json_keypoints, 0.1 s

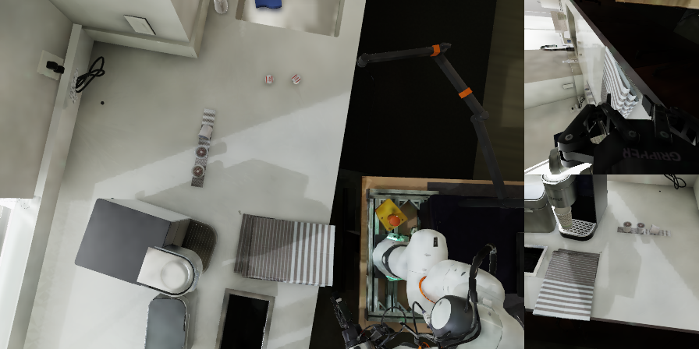R 242 127 78, 39 -80 -45, -9 46 -89, 61. Camera 508 -186 1429, 0 -8 -100, -100 -4 0
{"arm": {"points": [196.1, 223.5, 132.1, 245.9, 108.5, 113.8, 239.0, 145.4, 42.1]}}

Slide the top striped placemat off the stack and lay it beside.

{"arm": {"points": [200.8, 224.9, 130.0, 246.6, 108.4, 111.8, 240.3, 144.5, 40.6]}}
